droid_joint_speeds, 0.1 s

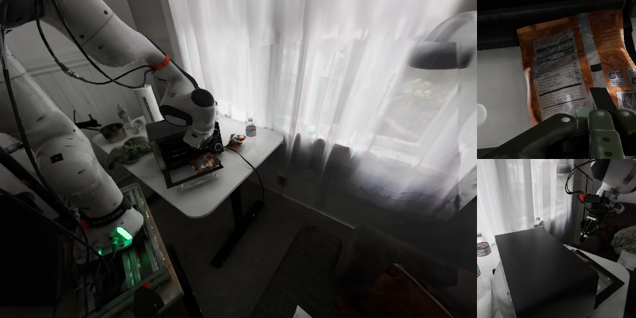R joints 4 -6 1 -155 55 144 64, 404 111 167, 7 50 -86, 97 -24 -6, 0. Camera 154 -578 657, 42 66 -62, 81 -58 -7

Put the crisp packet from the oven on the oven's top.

[0.10, 0.20, 0.13, 0.11, 0.16, 0.19, -0.09, 1.00]
